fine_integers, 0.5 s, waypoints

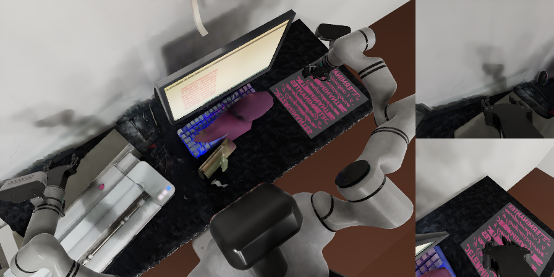R 339 -565 90, 21 -20 -96, -65 -76 1, 30. L 512 330 170, 78 -20 -60, -27 -96 -3, 64. Camera 127 49 934, 25 -17 -95, -55 -83 0
33925,-56458,8965,28165,-10341,4120,2982,51173,33026,17049,26983,-3998,13597,6420

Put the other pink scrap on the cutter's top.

33946,-63352,2868,26986,-12543,4352,3052,51173,33026,17048,26983,-3998,13597,6420
